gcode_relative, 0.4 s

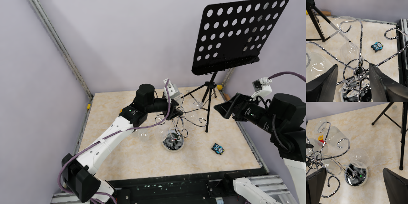R 251 -245 402, 91 27 -32, 12 -90 -41, 86. L 294 -65 356, 15 -97 -17, -99 -16 2, 48. Camera -60 75 845, 64 -3 -77, -7 -100 -2

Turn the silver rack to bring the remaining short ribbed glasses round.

T2 G91 G1 X3.5 Y-2.2 Z-2.9 A0.7 B-0.1 C-0.8 S38.5
